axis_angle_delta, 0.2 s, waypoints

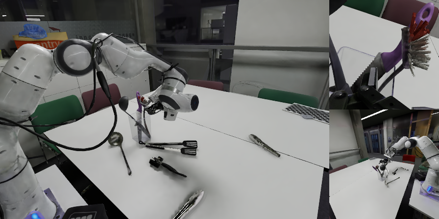R 664 75 236, 7 96 -29, 94 4 34, 81. Camera 33 -653 643, 65 63 -42, 68 -73 -5

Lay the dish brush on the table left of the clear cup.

position: 0.7 -0.1 0.8; rotation: 0.91 0.30 -0.29 1.6; gripper: 8.0
